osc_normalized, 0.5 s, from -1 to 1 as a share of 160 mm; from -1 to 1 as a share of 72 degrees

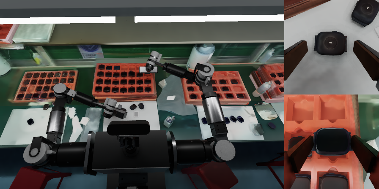R 684 -114 169, 53 0 -85, -1 -100 0, 52. L 391 102 45, 48 -21 -85, -40 -91 0, 61. Camera -146 -42 1271, 49 -2 -87, -3 -100 1

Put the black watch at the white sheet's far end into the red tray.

[0.005, -0.006, -0.036, 0.000, 0.000, 0.008, -0.09, 0.034, -0.010, -0.091, 0.005, -0.001, -0.024, -0.64]
